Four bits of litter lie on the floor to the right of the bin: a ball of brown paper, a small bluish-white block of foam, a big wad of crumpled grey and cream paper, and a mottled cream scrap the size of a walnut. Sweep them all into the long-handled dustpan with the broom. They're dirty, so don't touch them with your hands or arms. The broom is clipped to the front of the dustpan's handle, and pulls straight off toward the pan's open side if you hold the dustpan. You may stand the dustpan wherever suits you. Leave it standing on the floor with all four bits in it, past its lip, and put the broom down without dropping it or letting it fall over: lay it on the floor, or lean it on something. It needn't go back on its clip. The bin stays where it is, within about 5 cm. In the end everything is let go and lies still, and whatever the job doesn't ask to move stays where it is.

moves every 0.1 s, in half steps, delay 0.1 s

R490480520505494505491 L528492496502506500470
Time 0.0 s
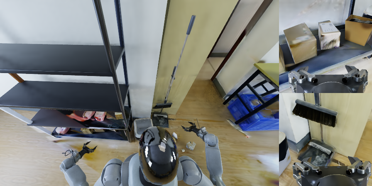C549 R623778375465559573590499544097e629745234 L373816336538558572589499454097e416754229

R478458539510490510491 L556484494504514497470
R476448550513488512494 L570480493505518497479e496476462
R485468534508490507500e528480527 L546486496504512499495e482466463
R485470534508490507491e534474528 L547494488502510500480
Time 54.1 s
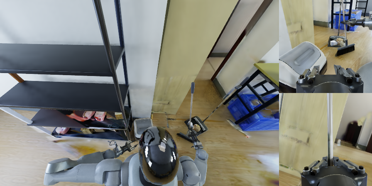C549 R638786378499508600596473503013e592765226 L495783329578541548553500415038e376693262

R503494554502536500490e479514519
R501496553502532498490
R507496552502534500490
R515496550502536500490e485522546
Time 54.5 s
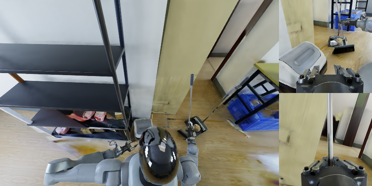C549 R642785388526507596593473476013e586769233 L495783329578541548553500415038e376693262

R517496550502536500490e502518549
R519498549502532498490
R525498550502532498490
R536498544500536500490e498518580
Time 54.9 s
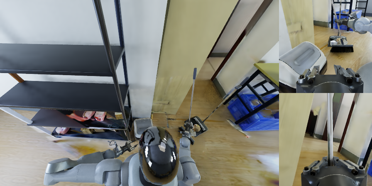C549 R649785396551506586583472452013e583773245 L495783329578541548553500415038e376693262

R542500542500536500490e513512583
R546498542499526496490
R553498536499522496490
R566500521499512496490e548494545
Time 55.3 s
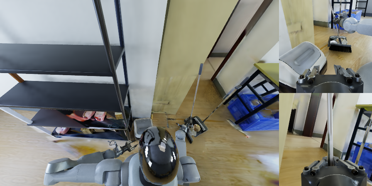C549 R659785404569506572571473435013e585775260 L495783329578541548553500415038e376693262

R571500516e570486522
R576498513498500492490
R574500513498500492490
R560480512
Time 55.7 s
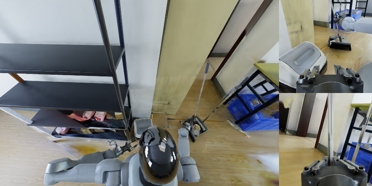C549 R671785406570504572570472434013e592774265 L495783329578541548553500415038e376693262

R549458508
R496450501500498500490e524492489
R454446493500494500490e510496469
R427456491498490498490
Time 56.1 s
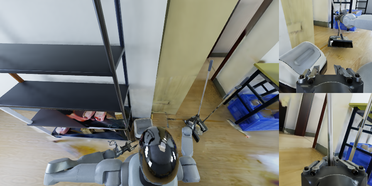C549 R676781406570506571570471434013e597773265 L495783329578541548553500415038e376693262

R454470495
R451478502502490500490
R438486505500486500490
R420488507500482502490
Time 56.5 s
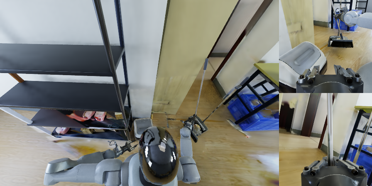C549 R663777405564508576575471440013e597772259 L495783329578541548553500415038e376693262

R448486507502488502490e518492478
R450488504502488500490e522490477
R438484507500482498490
R420488509500480500490
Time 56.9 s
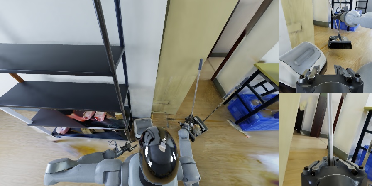C549 R651777406556510583581473449013e598772254 L495783329578541548553500415038e376693262

R450486506502488500490
R448488507502488500490
R436488505500484500490
R424490506500482502490
